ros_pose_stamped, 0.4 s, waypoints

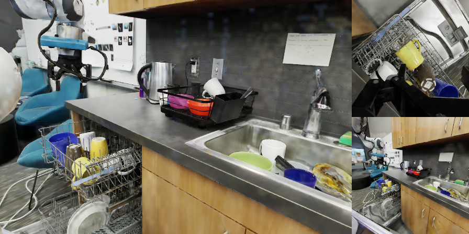R 484 228 151, -11 2 -99, -43 90 6, 76. Camera -154 -397 304, 91 32 -28, 34 -94 4
pose: {position: {x: 0.4838, y: 0.2285, z: 0.1512}, orientation: {x: 0.223, y: -0.973, z: -0.021, w: 0.054}}
gripper: {position: 0.0764}

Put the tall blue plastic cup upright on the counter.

pose: {position: {x: 0.5364, y: 0.2847, z: 0.1110}, orientation: {x: 0.305, y: -0.952, z: -0.003, w: 0.022}}
gripper: {position: 0.0690}
